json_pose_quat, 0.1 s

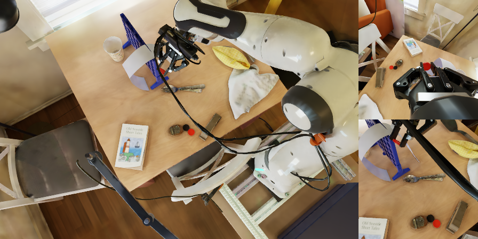R 534 169 293, -6 70 -71, 96 24 15, 31. Camera 161 366 1236, 19 -13 -97, -60 -80 -1
{"arm": {"position": [0.534, 0.169, 0.293], "rotation": [0.252, -0.549, -0.745, -0.284], "gripper": 0.031}}

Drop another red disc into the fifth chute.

{"arm": {"position": [0.585, 0.163, 0.303], "rotation": [0.298, -0.548, -0.710, -0.327], "gripper": 0.000}}
